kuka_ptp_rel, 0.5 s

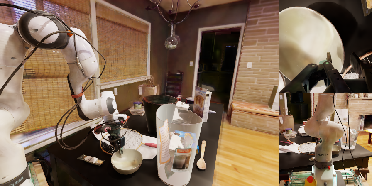R joints -34 15 30 -144 -54 147 45, 441 -58 56, -1 -32 -95, 2 95 -32, 40. Camera 39 -619 553, 69 69 -22, 70 -71 0

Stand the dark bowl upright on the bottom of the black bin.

PTP_REL {A1 0.10, A2 0.01, A3 -0.11, A4 0.03, A5 -0.21, A6 -0.05, A7 0.18}
GRIP(36.4)
